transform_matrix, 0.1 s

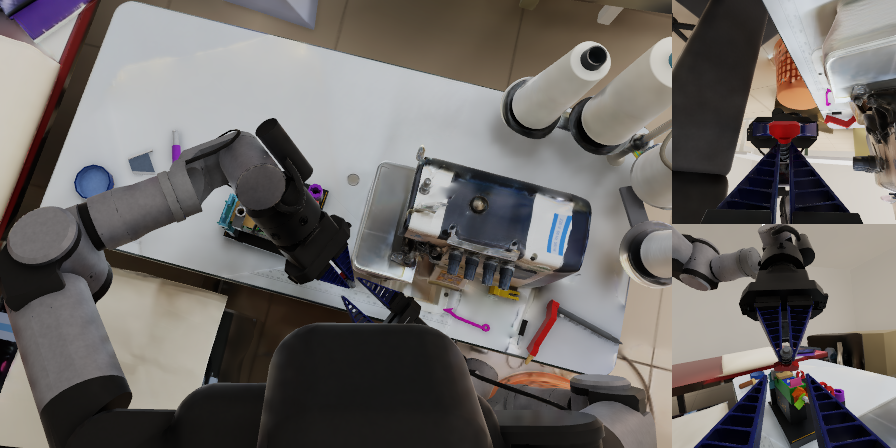R 212 -31 176, 63 70 34, 76 -64 -10, 40. L 226 -19 201, -46 -46 -76, 77 -63 -9, 11. Camera 145 -1 1159, 18 0 -98, 0 -100 0
right matrix: -0.148 0.765 0.627 0.212 -0.318 -0.637 0.702 -0.031 0.936 -0.096 0.338 0.176; gripper: 0.040
left matrix: 0.438 0.770 -0.463 0.226 0.623 -0.632 -0.462 -0.019 -0.648 -0.086 -0.757 0.201; gripper: 0.011

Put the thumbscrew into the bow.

right matrix: -0.149 0.770 0.620 0.217 -0.319 -0.631 0.707 -0.027 0.936 -0.093 0.339 0.178
left matrix: 0.438 0.771 -0.462 0.226 0.624 -0.631 -0.461 -0.019 -0.647 -0.086 -0.757 0.201; gripper: 0.000
